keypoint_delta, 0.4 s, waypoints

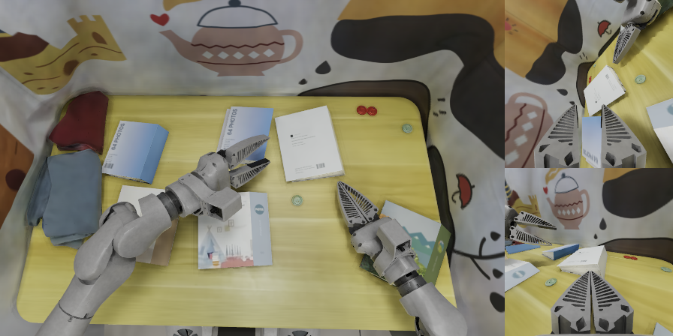R 207 744 206, -40 28 88, 91 0 41, 0. L 14 670 273, 72 36 59, 3 83 -55, 56. Camera 780, -1 94 33, 100 2 0

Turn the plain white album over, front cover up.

R497501525501499501501499501 L500500500500504498500496502
